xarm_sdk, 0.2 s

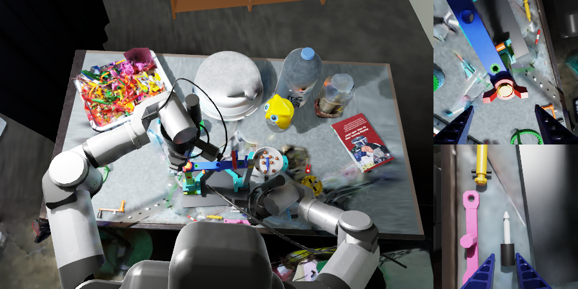R 338 -127 22, 1 43 -90, 100 1 2, 24. L 423 88 323, -3 -8 -100, -95 31 1, 70. Camera 39 -12 1326, 40 0 -91, 5 -100 2
right.set_servo_cartesian([337.5, -126.7, 21.7, 179.0, -25.3, 91.2])
right.set_gripper_position(201)
left.set_servo_cartesian([423.2, 87.6, 323.3, 179.6, -5.1, -108.0])
left.set_gripper_position(574)

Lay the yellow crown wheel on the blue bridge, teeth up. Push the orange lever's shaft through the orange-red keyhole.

right.set_servo_cartesian([338.5, -134.1, 41.7, 178.8, -25.4, 91.4])
right.set_gripper_position(200)
left.set_servo_cartesian([423.2, 87.5, 323.3, 179.7, -5.0, -107.9])
left.set_gripper_position(580)
